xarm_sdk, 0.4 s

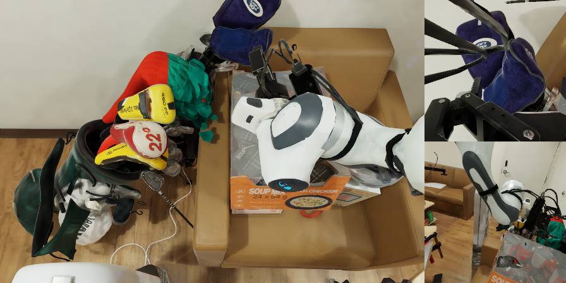R 744 -130 357, 84 -52 -18, -39 -34 -86, 89. Camera 389 243 906, 38 -24 -89, -54 -84 0
arm.set_servo_cartesian([743.7, -130.3, 356.6, -101.8, -28.9, -115.8])
arm.set_gripper_position(850)

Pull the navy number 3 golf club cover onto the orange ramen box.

arm.set_servo_cartesian([739.3, -125.5, 338.8, -97.3, -28.7, -117.1])
arm.set_gripper_position(846)
